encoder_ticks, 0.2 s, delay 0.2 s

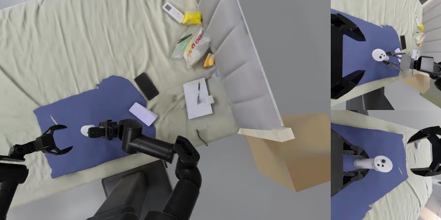R joints -31 -36 63 -99 -19 39 28, 393 -6 108, 16 61 -77, 97 -25 0, 35. L joints -24 46 -40 -102 2 25 -63, 405 125 179, 0 -63 -78, -100 0 0, 94. Camera 331 -357 1195, 5 -1 -100, -32 -95 0
1691,1642,2763,917,1833,2491,2367,35,1780,2577,1591,891,2076,2333,1332,94

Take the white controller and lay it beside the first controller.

1587,1742,2842,1095,1916,2368,2532,0,1775,2573,1587,898,2074,2328,1329,94
